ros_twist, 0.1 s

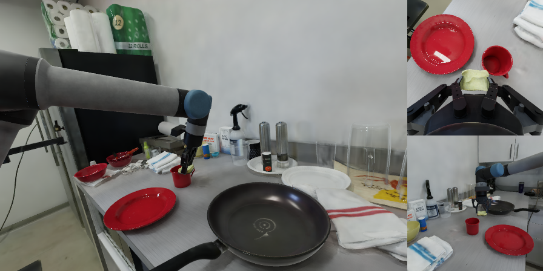R 682 35 113, -19 32 -93, 86 50 0, 53. Camera 272 -533 392, 66 71 -22, 70 -70 -14

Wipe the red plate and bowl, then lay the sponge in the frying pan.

twist: {linear: {x: -0.053, y: 0.019, z: 0.014}, angular: {x: -0.23, y: 0.00, z: -0.63}}
gripper: {position: 0.013}
